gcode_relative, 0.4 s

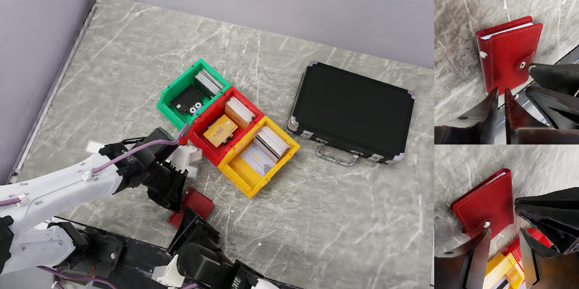R 139 60 50, 28 65 -71, 28 65 71, 39. L 161 103 39, -10 -55 -83, -24 -79 56, 10. Camera 143 -4 766, 26 7 -96, 27 -96 0

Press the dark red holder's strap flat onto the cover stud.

T1 G91 G1 X-17.9 Y-56.6 Z54.5 A0.5 B-0.1 C-0.1 S60.3
T2 G91 G1 X16.6 Y45.4 Z56.5 A0.0 B-0.3 C-0.2 S59.9
